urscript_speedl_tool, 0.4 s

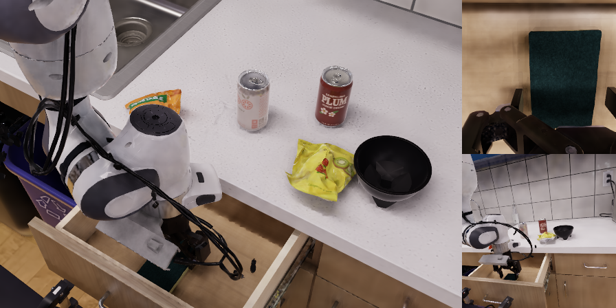R -106 897 543, -1 100 -1, -85 0 52, 87. Camera 953, 0 75 66, 100 0 0

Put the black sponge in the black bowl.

speedl(in_tool([0.001, 0.000, 0.001, 0.00, 0.00, 0.00]), a=5)
rq_move(0)
